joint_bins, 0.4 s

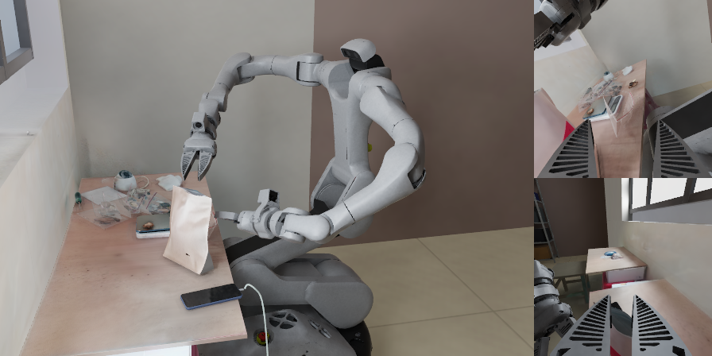R joints 8 -59 -110 -116 81 -4 6, 314 95 276, 41 85 -35, 90 -43 0, 36. L joints 57 74 60 -90 -33 -43 -41, 196 106 118, 22 -92 -32, -89 -5 -46, 103. Base. Camera 664 1619 834, -34 -88 -34, -93 36 0

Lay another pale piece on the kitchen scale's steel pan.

129 124 128 126 126 127 130 75 128 128 128 128 128 128 128 221 128 128 128
